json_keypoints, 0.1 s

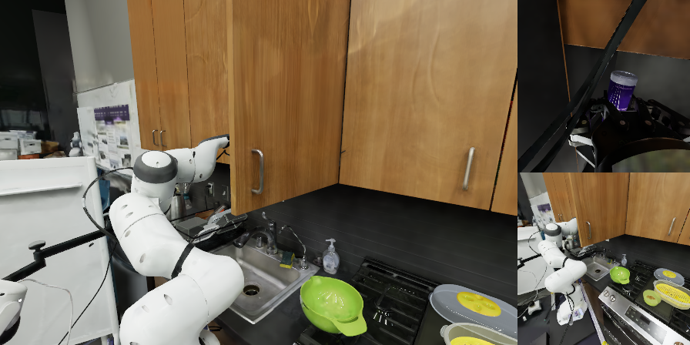R 601 267 653, 98 -18 12, 19 98 -9, 49. Camera -97 -447 722, 48 85 -20, 87 -49 0
{"arm": {"points": [484.2, 288.2, 638.0, 594.9, 233.2, 655.7, 607.9, 300.5, 649.6]}}

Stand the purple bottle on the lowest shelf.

{"arm": {"points": [494.4, 297.1, 617.6, 608.4, 261.3, 636.0, 614.1, 290.5, 633.5]}}
